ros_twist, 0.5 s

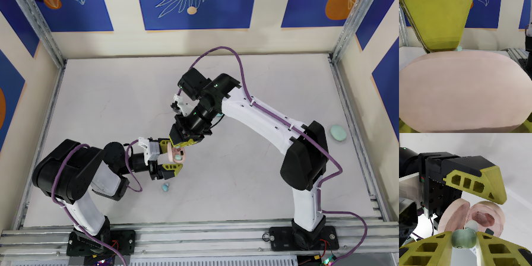R 235 64 195, -23 56 -79, 31 -73 -61, 20. L 221 68 139, 15 -99 0, -99 -15 1, 58. Camera -179 -1 959, 51 0 -86, -2 -100 -2

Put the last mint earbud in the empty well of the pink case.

right_twist: {linear: {x: 0.001, y: -0.001, z: 0.000}, angular: {x: 0.00, y: 0.00, z: 0.00}}
right_gripper: {position: 0.017}
left_twist: {linear: {x: 0.000, y: 0.000, z: 0.000}, angular: {x: 0.00, y: 0.00, z: 0.00}}
left_gripper: {position: 0.048}
